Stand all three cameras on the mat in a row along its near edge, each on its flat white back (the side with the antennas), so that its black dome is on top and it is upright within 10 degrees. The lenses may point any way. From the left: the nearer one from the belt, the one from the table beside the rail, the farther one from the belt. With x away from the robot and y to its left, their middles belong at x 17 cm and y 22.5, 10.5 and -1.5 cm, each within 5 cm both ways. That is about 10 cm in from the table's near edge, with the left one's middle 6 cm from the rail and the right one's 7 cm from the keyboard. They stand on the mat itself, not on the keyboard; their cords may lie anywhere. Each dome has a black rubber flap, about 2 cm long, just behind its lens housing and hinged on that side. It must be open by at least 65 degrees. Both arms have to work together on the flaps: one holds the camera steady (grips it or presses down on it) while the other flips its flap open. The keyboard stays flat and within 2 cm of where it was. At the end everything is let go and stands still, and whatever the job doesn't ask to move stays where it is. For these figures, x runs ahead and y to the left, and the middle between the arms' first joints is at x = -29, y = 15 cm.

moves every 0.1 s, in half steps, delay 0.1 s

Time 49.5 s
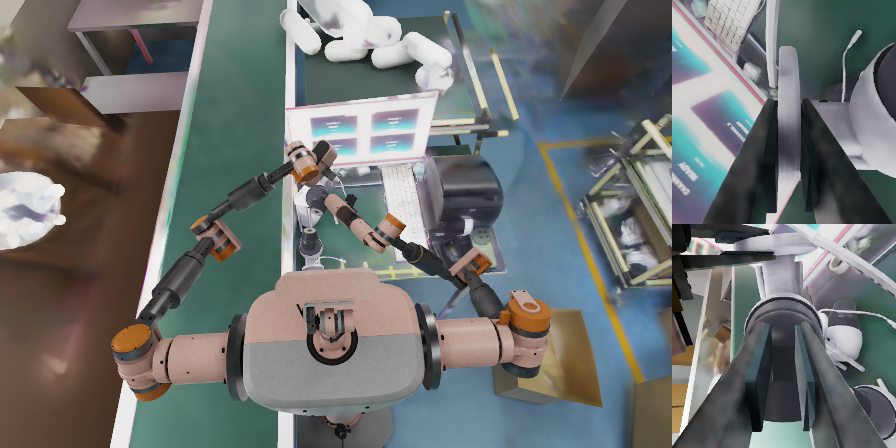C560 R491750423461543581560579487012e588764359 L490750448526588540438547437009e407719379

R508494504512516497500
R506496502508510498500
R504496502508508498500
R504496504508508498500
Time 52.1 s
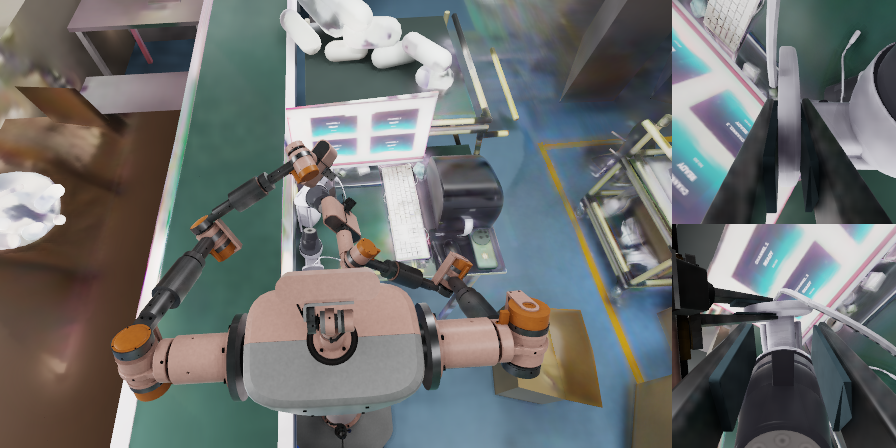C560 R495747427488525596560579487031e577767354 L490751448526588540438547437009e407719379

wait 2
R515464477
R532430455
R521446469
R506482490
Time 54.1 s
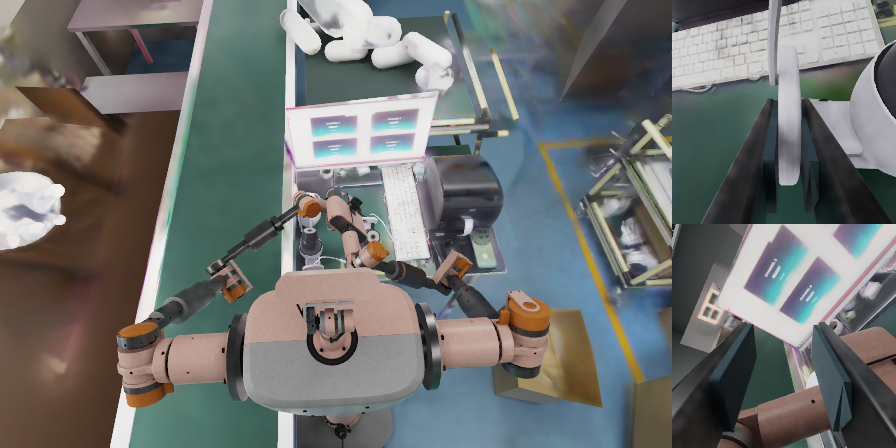C560 R499738421488525596560579487031e576766356 L522799429573567513504515401009e409752361

L519544479477480483493e503532470
L506518490490492494493e503512488
L502502498
hold
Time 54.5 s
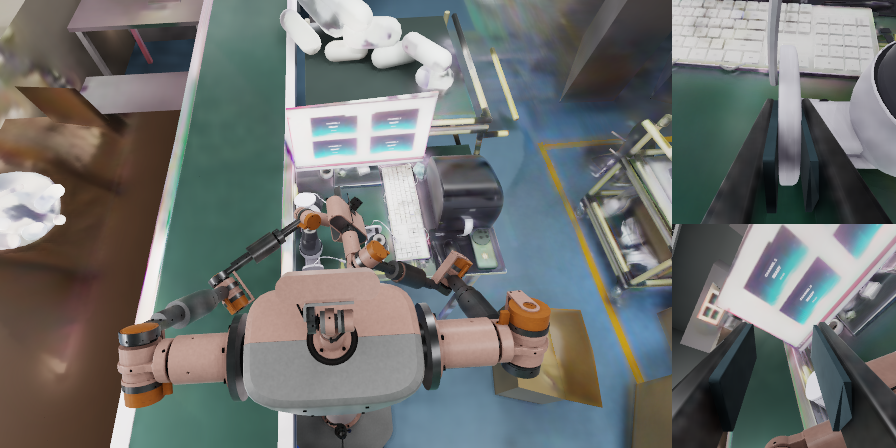C560 R499738421488525596560579487031e576766356 L525807425578561513517501401009e410759356

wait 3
L502502500
L502504500
L500506500
L500504500
L500506500e490492510
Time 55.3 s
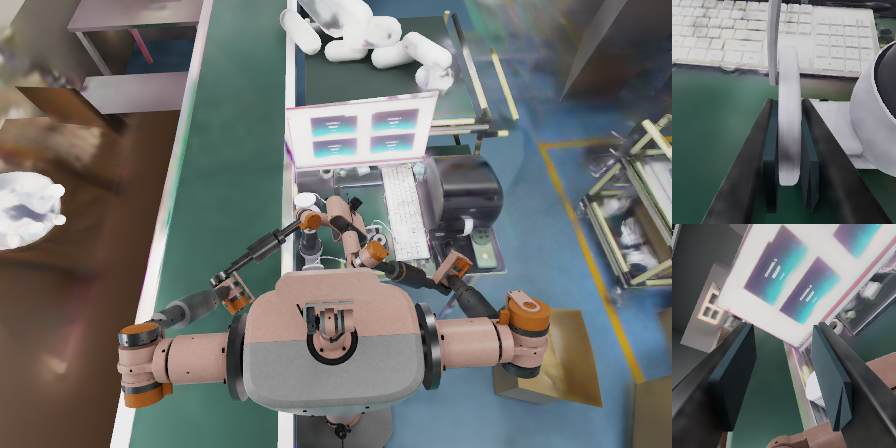C560 R499738421488525596560579487031e576766356 L526808426578561514517500401009e411759355

L500506500e490492510
L498506500
L498506498
L500506500
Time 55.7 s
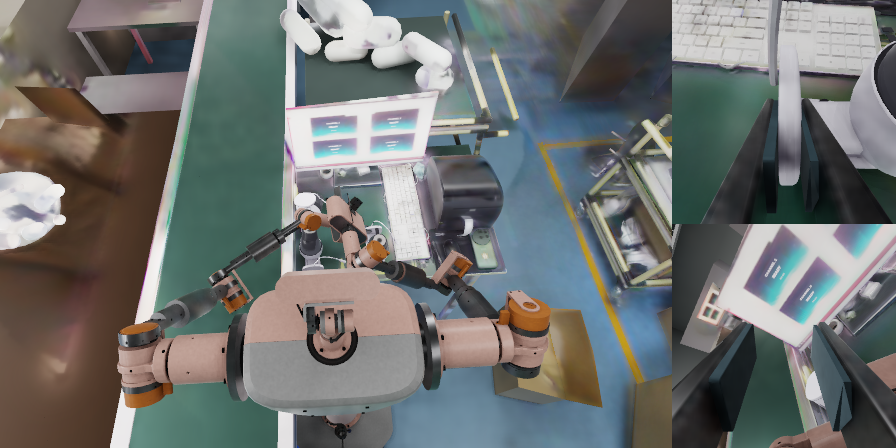C560 R499738421488525596560579487031e576766356 L526809426578561514517500401009e410758357

L500506500
L500506500
L500506500
L498508500
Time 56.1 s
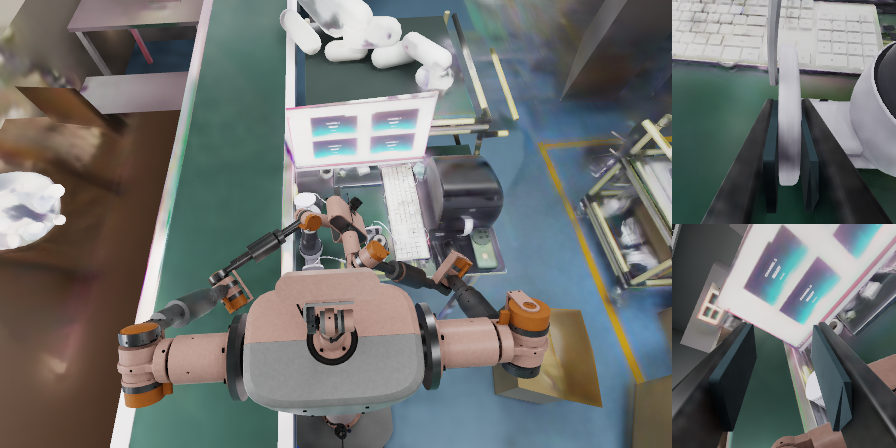C560 R499738421488525596560579487031e576766356 L526809426578561514517500401009e410758357

L500506498
L500506500
L500506500
L500506500
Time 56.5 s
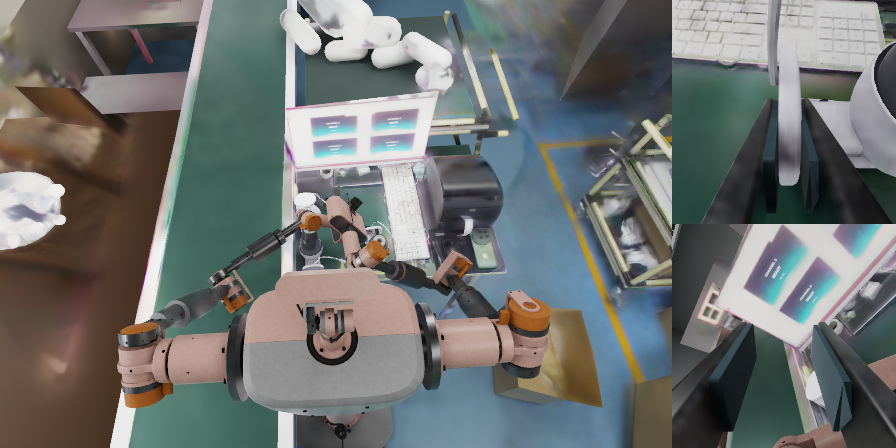C560 R499738421488525596560579487031e576766356 L526810426578561514517500401009e410758356

L500506500
L500506500
L500506500
L498506500
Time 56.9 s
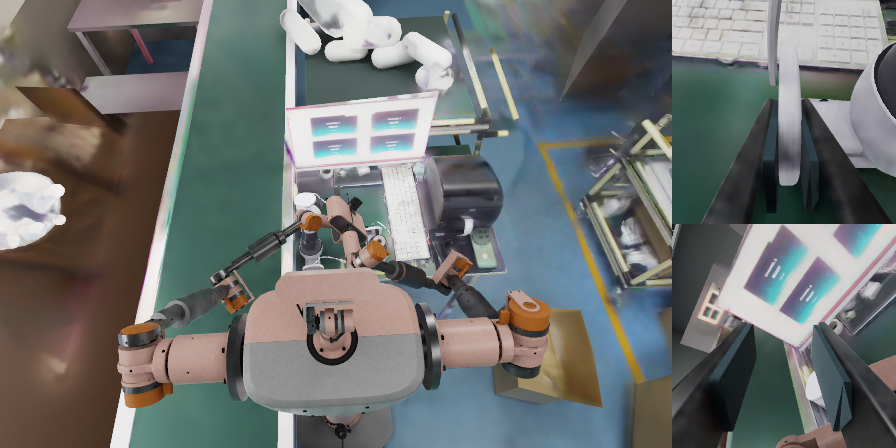C560 R499738421488525596560579487031e576766356 L526811426578561514517500401009e410758356

L498506500
L500506500
L500506500
L500506500
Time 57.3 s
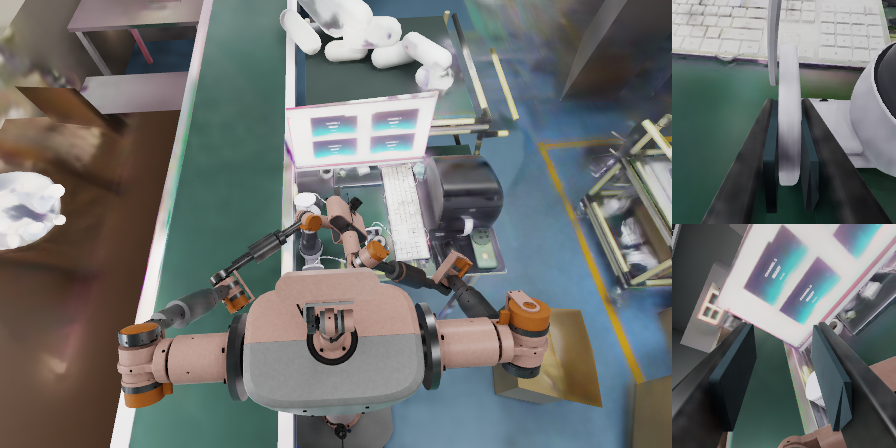C560 R499738421488525596560579487031e576766356 L526812426578561514517500401009e411758356

L500506500
L500506500
L500506500
L500506498
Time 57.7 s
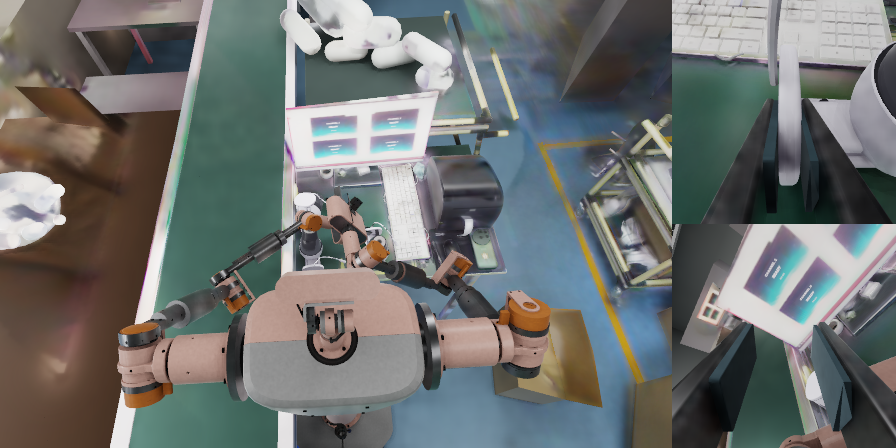C560 R499738421488525596560579487031e576766356 L526812426579560514517501401009e411758356

L500504498
Le494496506
Le494496506
L500500500
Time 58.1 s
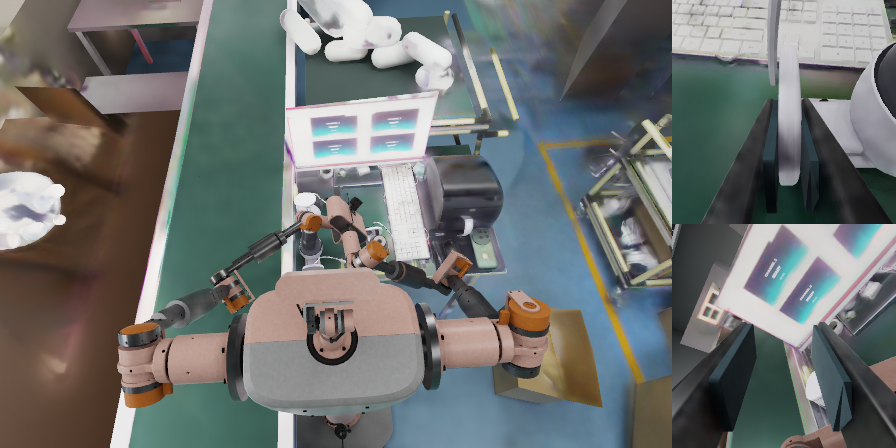C560 R499738421488525596560579487031e576766356 L526812426579560514517500402009e411758356

hold
hold
hold
L498502500500500500524
L500502498500500500524
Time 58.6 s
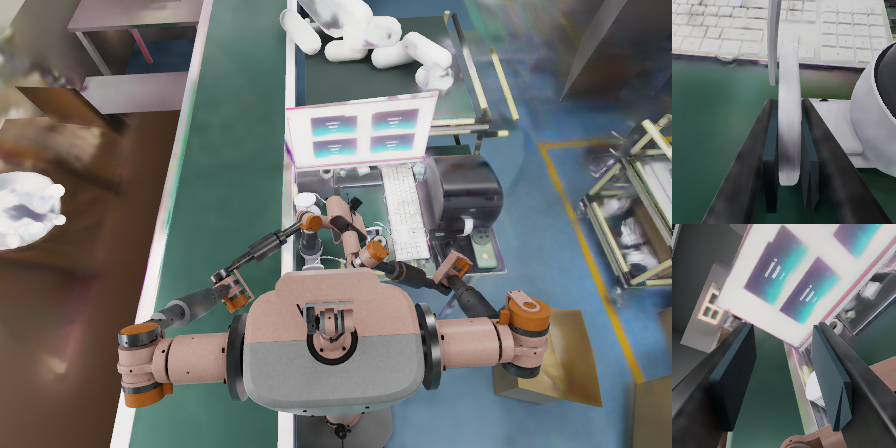C560 R499738421488525596560579487031e576766356 L526812426579560514517500402014e411757357

L500502498500500500512
hold
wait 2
L464474494
L428446489
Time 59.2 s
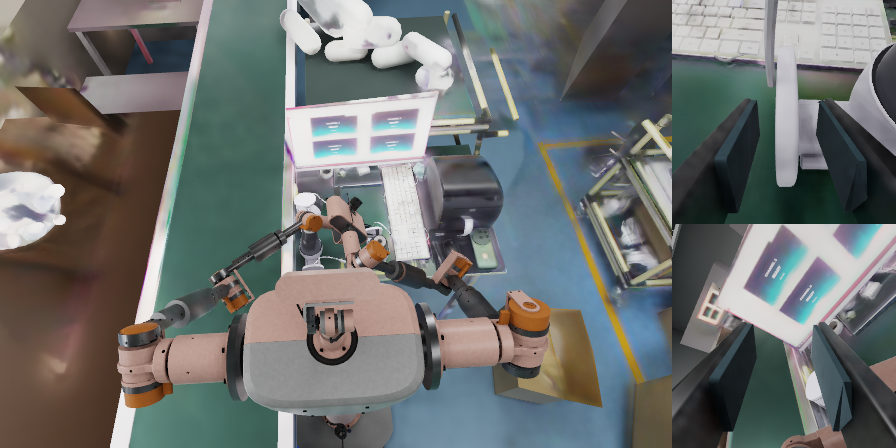C560 R499738421488525596560579487031e576766356 L526811426579560514518500402032e409757357

L439434519
L470432549
L492460536
L499482514
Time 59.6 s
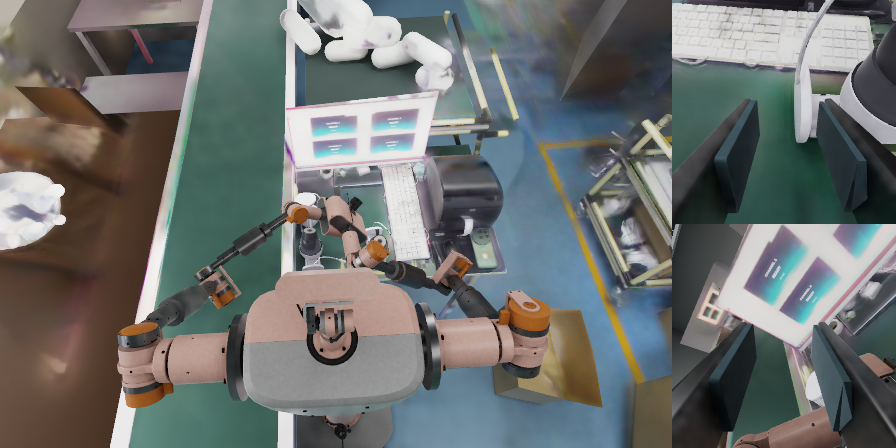C560 R499738421488525596560579487031e576766356 L517799430579560514518500402032e400756359

hold
hold
hold
L488498497498502502500e492498502
L458490494494506506500e474490509
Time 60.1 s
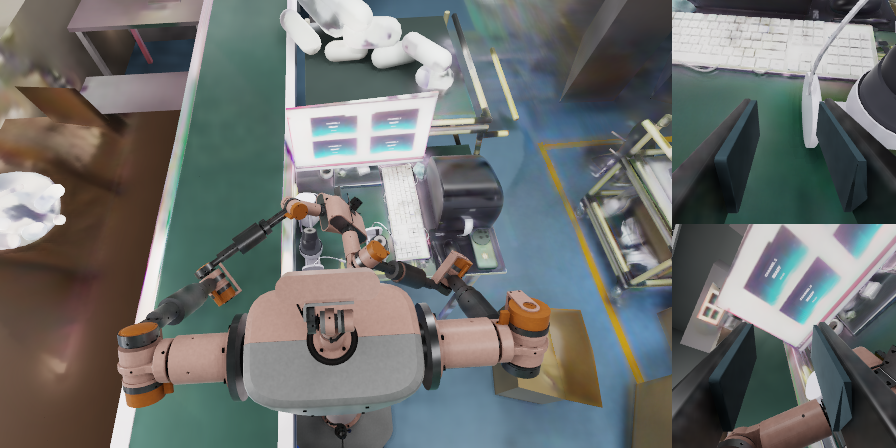C560 R499738421488525596560579487031e576766356 L516798431579560514517500402032e399754361

L420474488490510510500e447478518
L385454481485516513500e425466523
L359436472483522515500e413456524
L350422463485524515500e407450520
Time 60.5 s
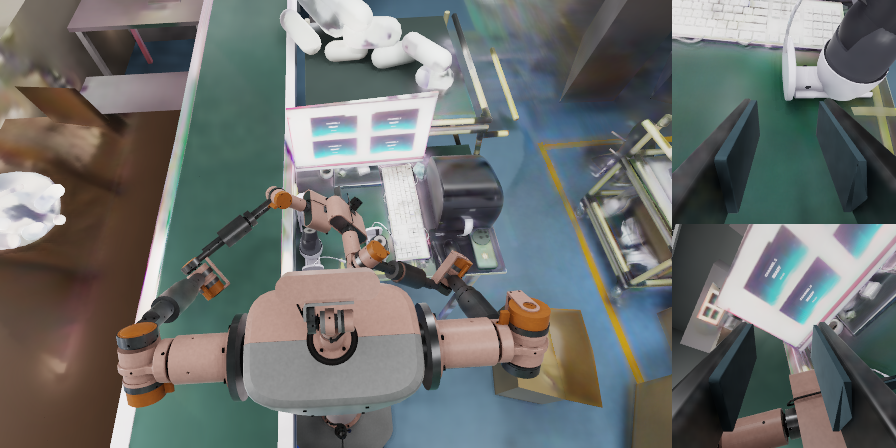C560 R499738421488525596560579487031e576766356 L499793426574567500508491401032e389749364

L350414455487524515500e409448514
L362418452489524514500e417450510
L390432459493520512500e436458505
L431456475496512508500e460474502
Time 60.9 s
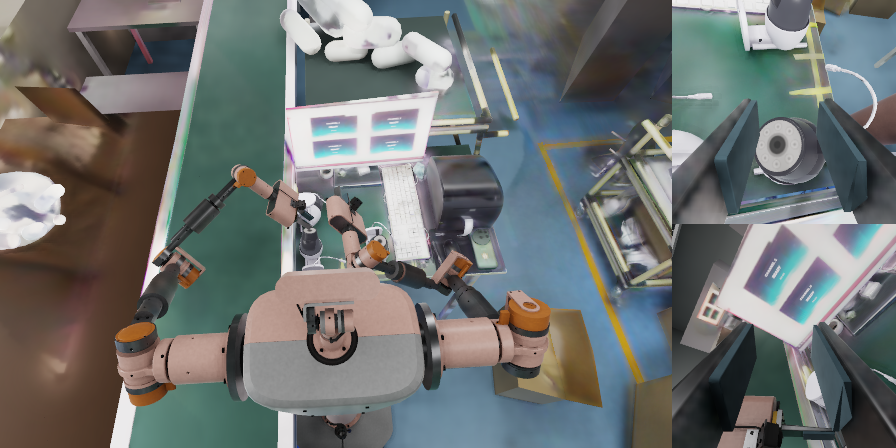C560 R499738421488525596560579487031e576766356 L470777416565573481492482402032e374740366

L472480491e482488499
L494494498
hold
hold
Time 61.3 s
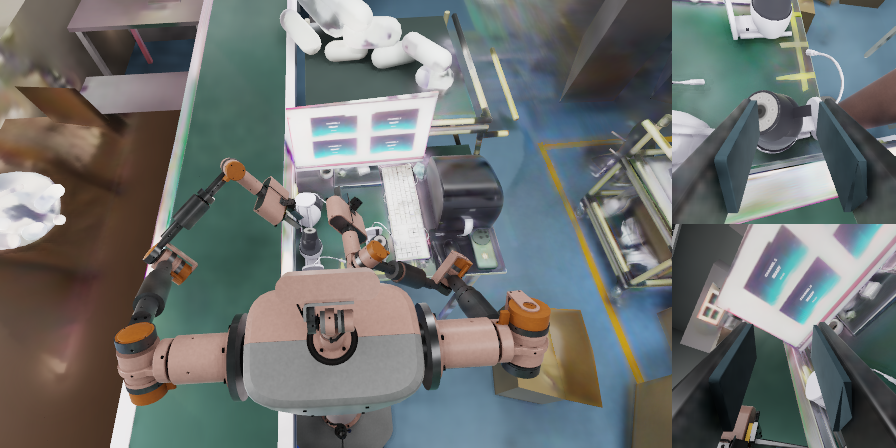C560 R499738421488525596560579487031e576766355 L464773414563575478489481403032e369736367

hold
R496502502e500500500
R488510509500496502500e504502498
R479520521500494506500e512506497
R469532529500490510500e516508493
R462546534497488514500e522510491
R458558538495488516500e525512489
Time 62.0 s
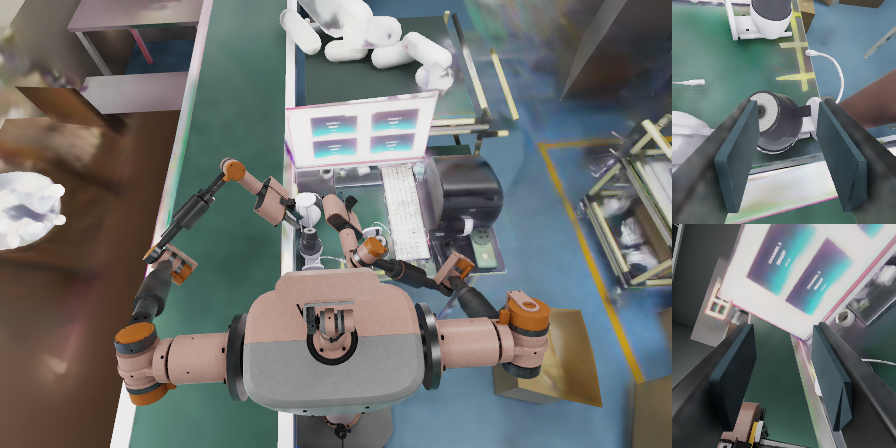C560 R495741425483524596556582490031e577767355 L464773414563575478489481403032e369736367

R456568540493486518500e527514487
R458580540491484522500e531514485
R464588536489484524500e535514484
R468590533487484525500e533514483
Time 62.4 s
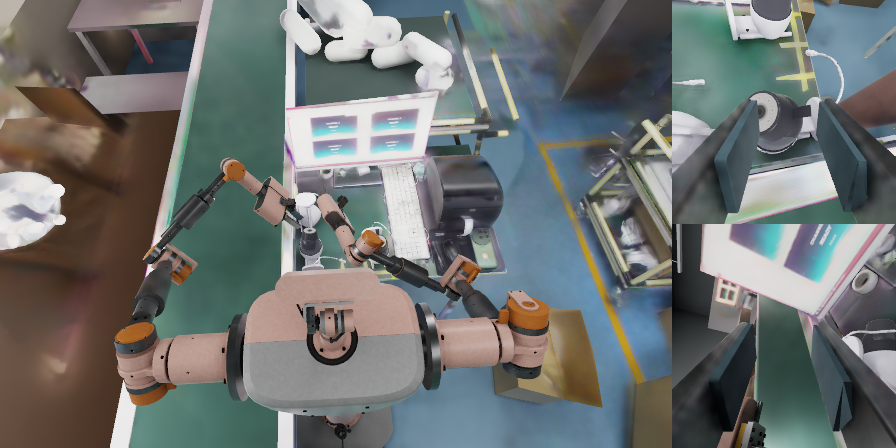C560 R485754433469524592544589492031e583769352 L464773414563575478489481403032e369736367

R475592527485486525500e533514483
R483590523485488527500e531512483
R489586518485488525500e531512483
R497580514485490523500e527510485
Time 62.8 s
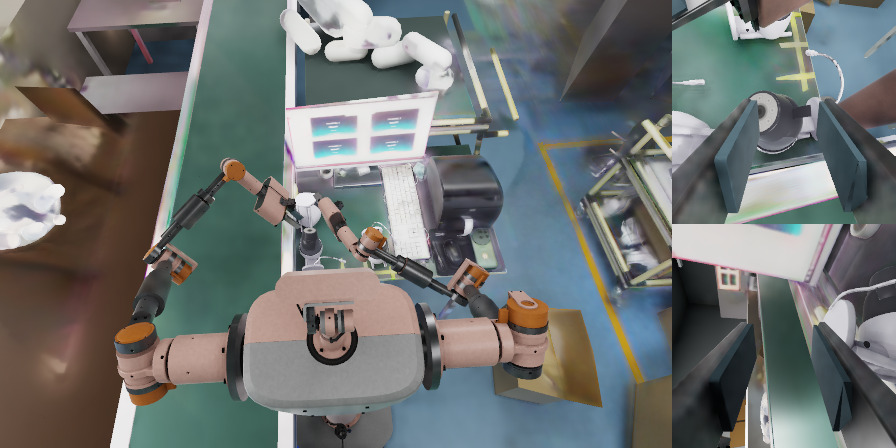C560 R479772438454525585526596486031e589772349 L464773414563575478489481403032e369736367

R502568510485494521500e523508487
R506556506487494517500e519506489
R504540504491496514500e514506491
R506526504496498508500e508502494
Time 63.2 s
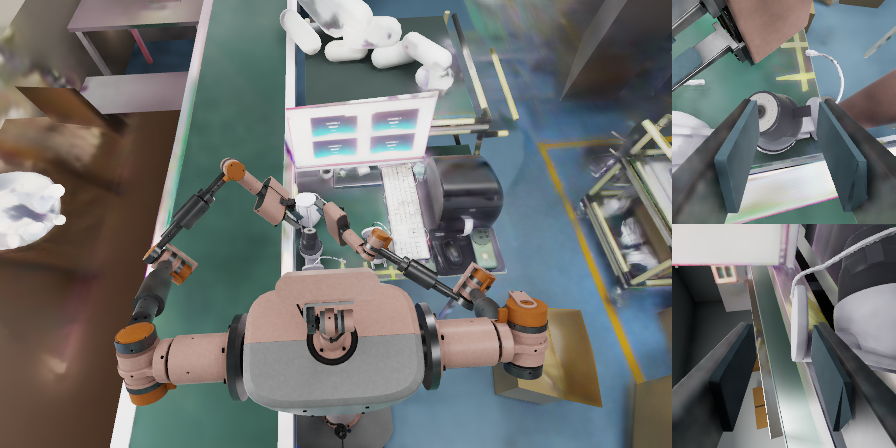C560 R478786440445525579510597477031e594774346 L464773414563575478489481403032e369736367

R502512500e504500498
hold
hold
hold
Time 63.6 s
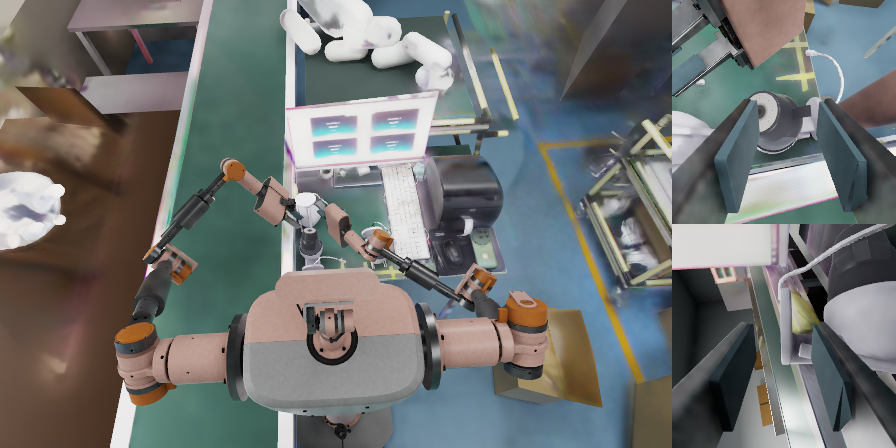C560 R479788441443524579508597476031e594774346 L464773414563575478489481403032e369736367

hold
R489504518e485494511
R468518555e457484528
R452526580e432474539
R459520564500498498500e440476533
R481508529e471488515
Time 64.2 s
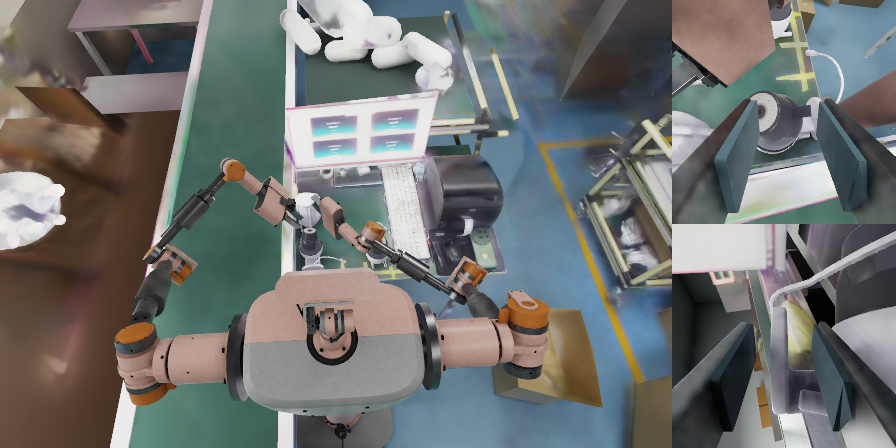C560 R473792451443525579509597476031e588771350 L464773414563575478489481403032e369736367

R496500508
hold
hold
hold
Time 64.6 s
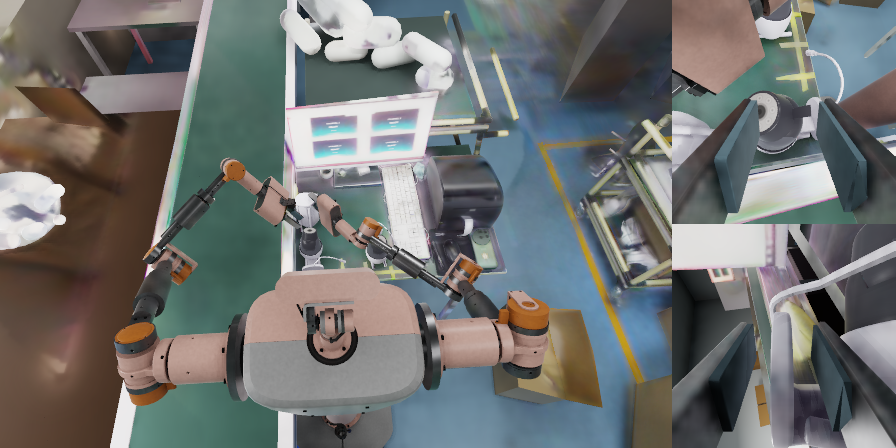C560 R471793453443525578509597476031e585770352 L464773414563575478489481403032e369736367

R500500500500500500469
R500500500500500500469
R500500500500500500487
R500500500500500500493
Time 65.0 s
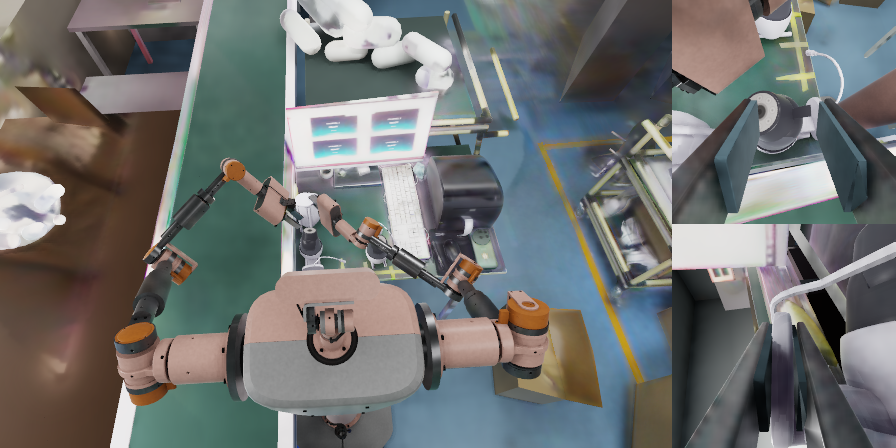C560 R471793453443525578509597476008e585770352 L464773414563575478489481403032e369736367

R500500500500500500493
R500500500500500500493
R513476489
R523450477
R529438473
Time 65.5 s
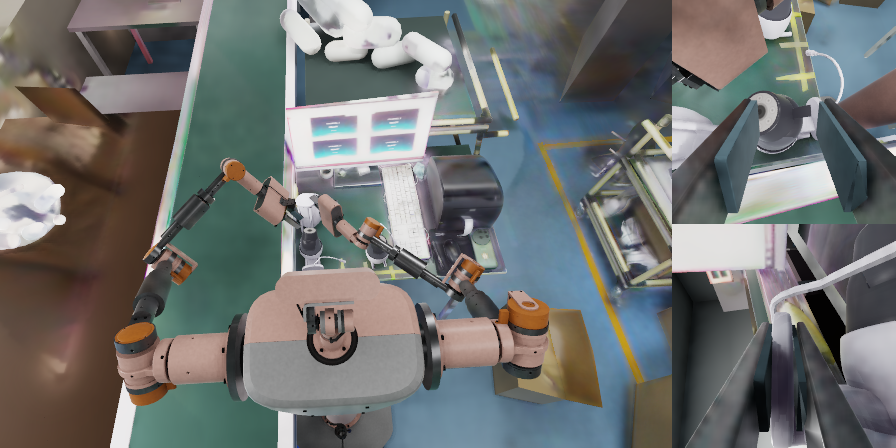C560 R472792453443526578510596475008e586770352 L464773414563575478489481403032e369736367

R529436473e534506492
R517458485e517508489
R506484496
hold
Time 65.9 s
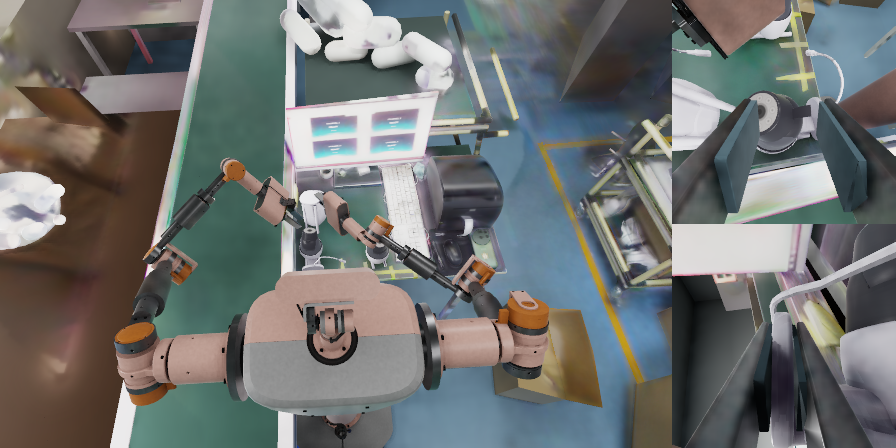C560 R478782448443526578510596475008e593770351 L464773414563575478489481403032e369736367

hold
hold
R504490496508498496493e508502496
R513472479529490485493e532504491
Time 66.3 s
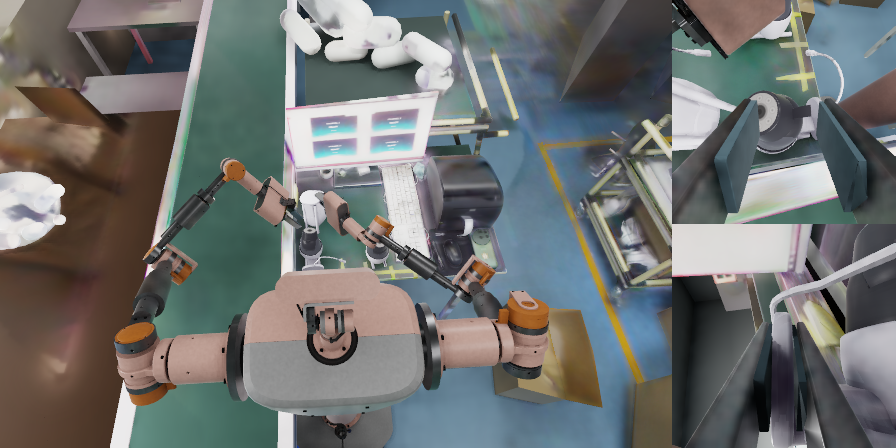C560 R478781448443525578510597476008e594771351 L464773414563575478489481403032e369736367

R522448449555480470493e567504485
R530436411574470457493e595502478
R528432371586464450493e613496471
R525440337590462452493e620490465
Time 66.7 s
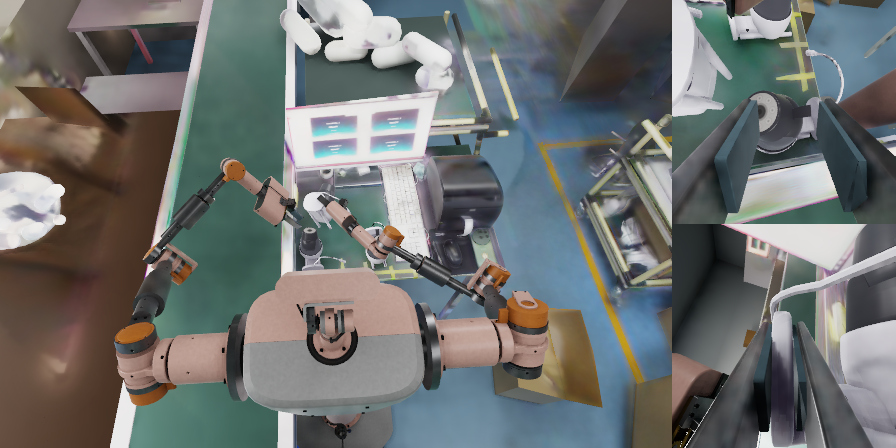C560 R482769435434507575534592522008e607771348 L464773414563575478489481403032e369736367

R524452317586462456493e616484461
R522466317576464461493e602482461
R521478347559472471493e580482466
R514488403535484484493e549488478
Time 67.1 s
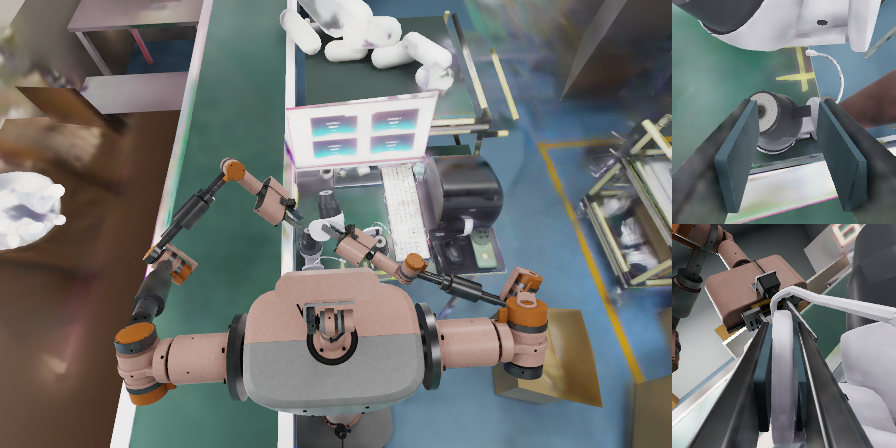C560 R486759400416491554543550575008e628768341 L464773414563575478489481403032e369736367

R508498460514494493493e521494489
R502500492
hold
hold
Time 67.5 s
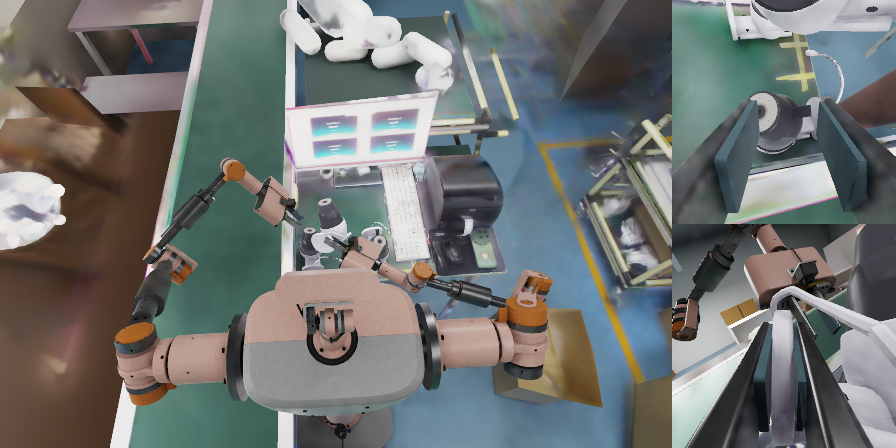C560 R487759391413490548541540582008e633767338 L464773414563575478489481403032e369736367

hold
hold
L508494490496502496500e506504500
L526476463481512485500e522506503
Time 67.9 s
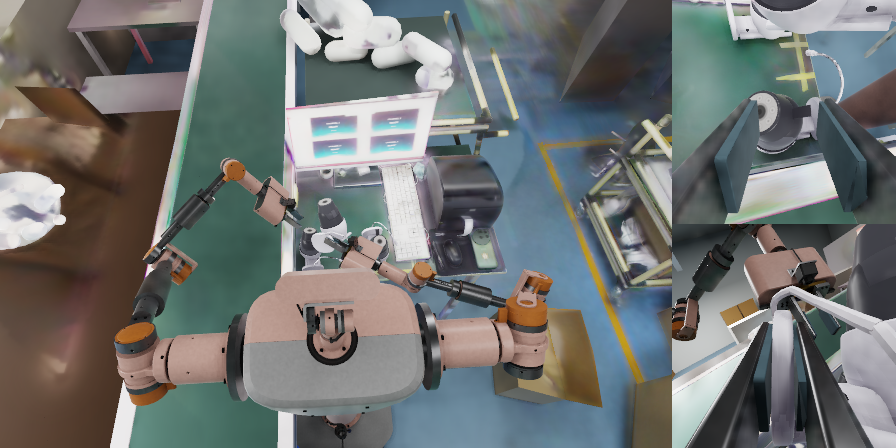C560 R487759391413490548541540582008e633767338 L465773414563574478488480403032e370737367

L543450436467522472500e540508508
L551428426460526462500e550510508
L545420434464524460500e548510508
L528440459475516473500e534506506
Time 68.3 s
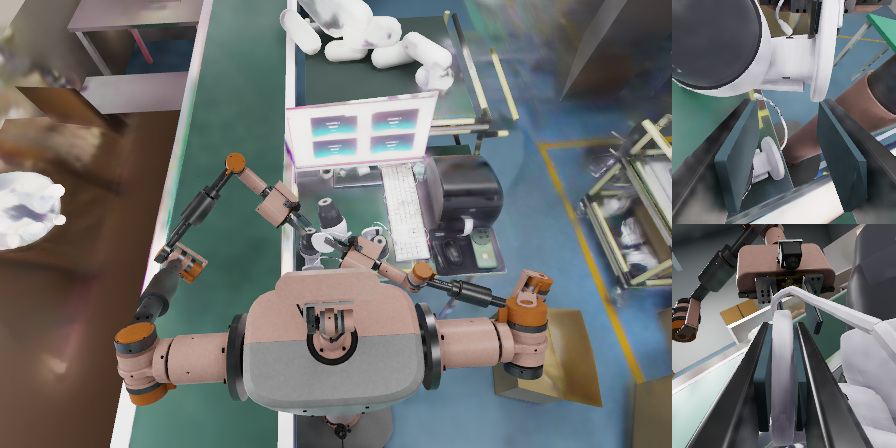C560 R487759391413490548541539582008e633767338 L473762401571553453468464412032e376738368

L511474484490506490500e516502503
L502494498
hold
hold
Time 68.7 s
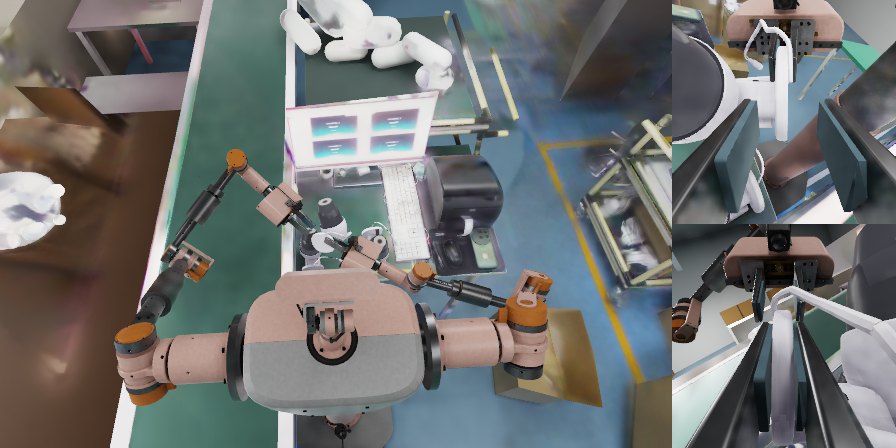C560 R487759391413490548541539582008e633767338 L475756397572543446461461417032e380739369

hold
L515514489502502498500e508510496
L539536468506506496500e519530487
L548540460508506496500e521534483
L527522475e512520491
L506504492
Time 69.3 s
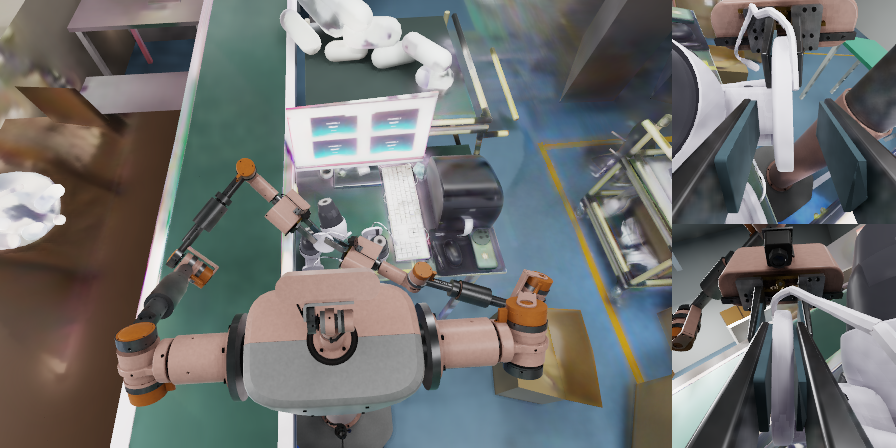C560 R487759391413490549541539582008e633767338 L481761393572543445458464417032e382743367

hold
hold
hold
L500500500500500500469
L500500500500500500469
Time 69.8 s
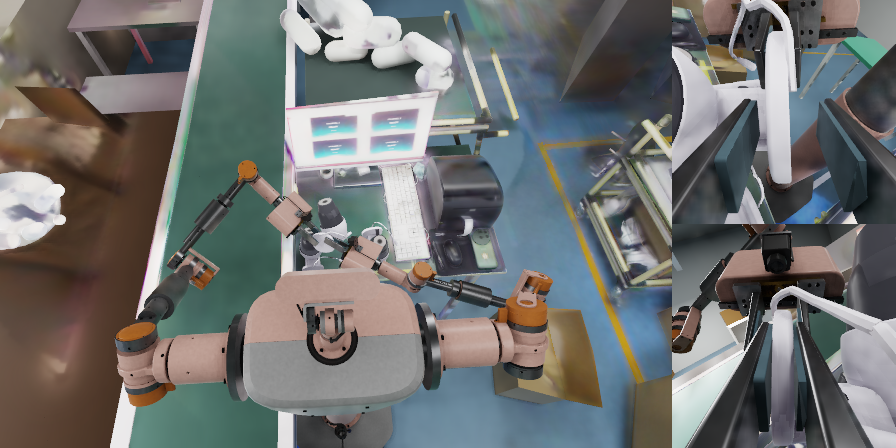C560 R487758391413490548541539582008e633767338 L482762391571543445457465417023e383744366

L502500500500500500487
L500500500502502498493
L500500500502502498493
L500500500502502498493
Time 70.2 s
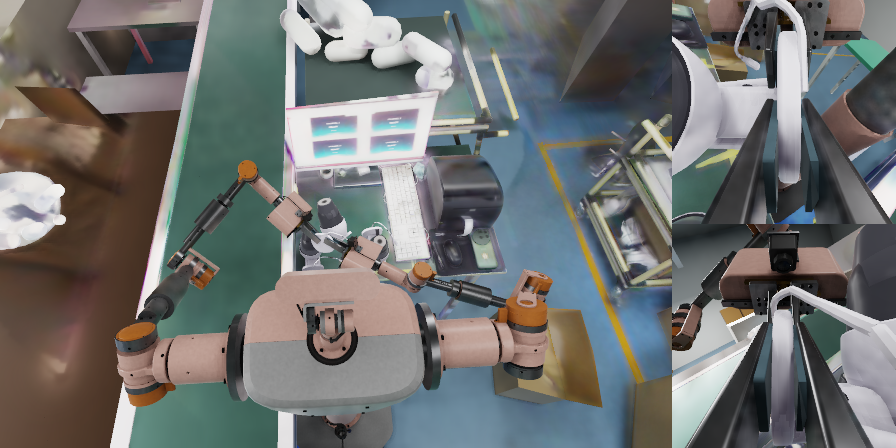C560 R487758391413490548541537583008e633767338 L482763391571543445458463417009e383744366

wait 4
R500500500498500500521
R500500500498500500521
R500500500506500498509 L500500500494496504493
hold
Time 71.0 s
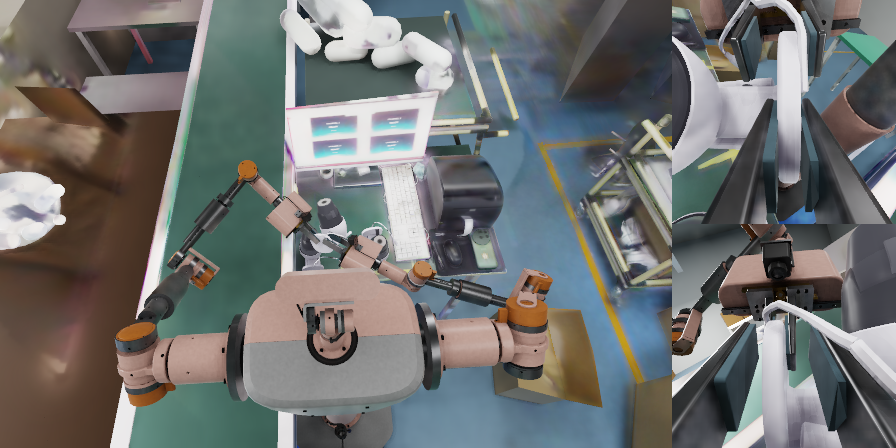C560 R487758392413490548541540582028e633767339 L482763391571544445456465417009e383744366

hold
hold
hold
hold
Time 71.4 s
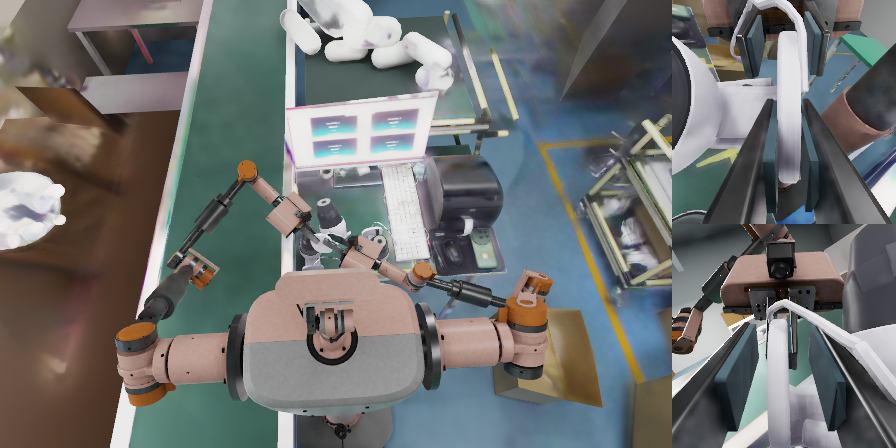C560 R487758392413489548541539583028e633767338 L481763391571544445457464417009e383744366

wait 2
R504504496500502500500e502502494
R514512491498506498500e505512470
R527522481498510494500e511524438
R539528476496512494500e516528413
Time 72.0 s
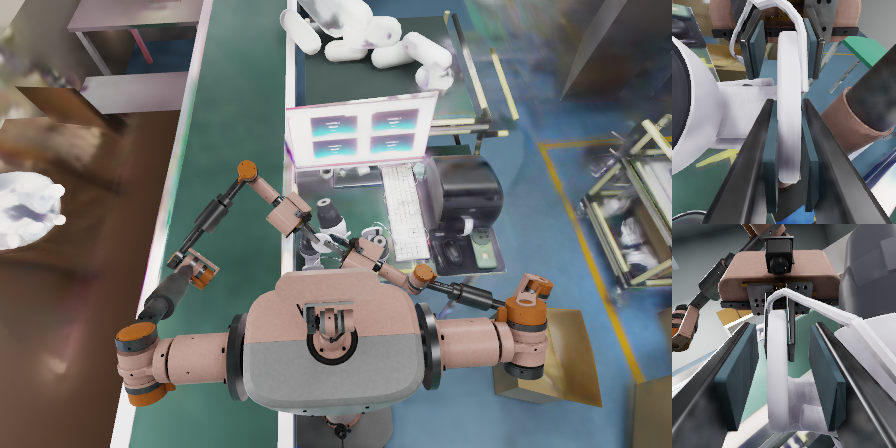C560 R489760390414491551544537582028e634769334 L482763391571544445458464417009e383744366

R549534472496514494500e519526399
R553536470494516492500e519520395
R549536472496514490500e517514401
R541528476496510492500e514506419
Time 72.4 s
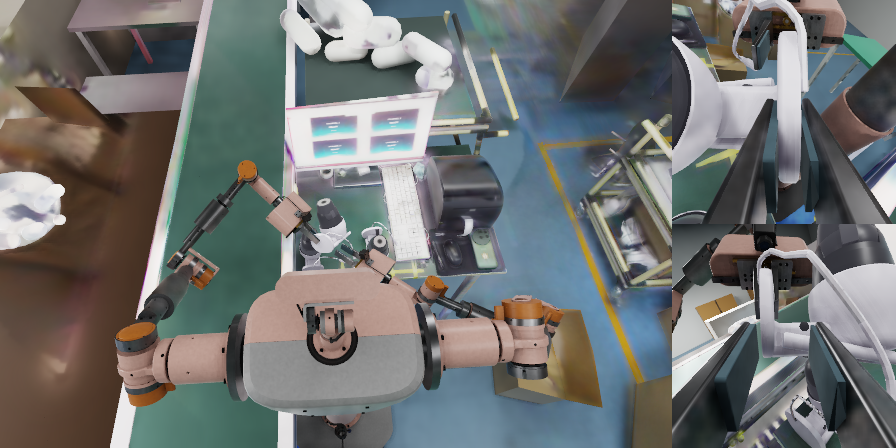C560 R498766385419497559554534577028e637773316 L482763391571544445458464417009e383744366

R529518485496506494500e510502448
R512506495e505500478
hold
hold
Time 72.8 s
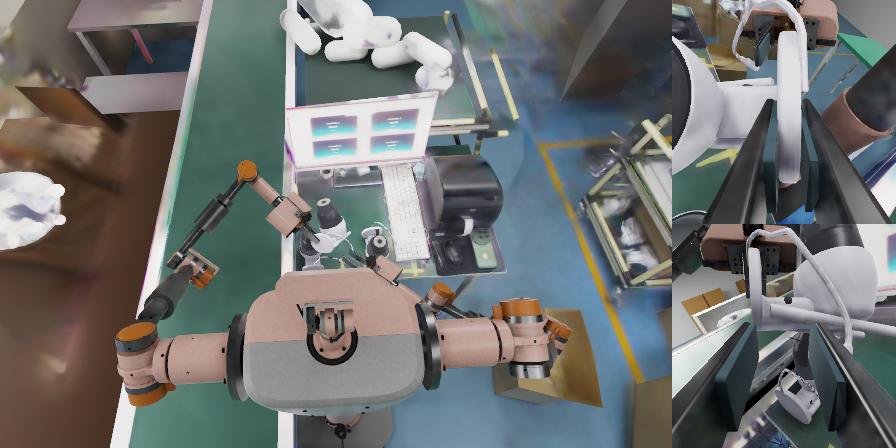C560 R503769382421501562559533574028e639774306 L482763391571544445458464417009e383744366

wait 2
L505512486504504510493e506494504
L510544456512514537493e523484515
L511574428525524565493e543470526
L503584426540526580493e559460533
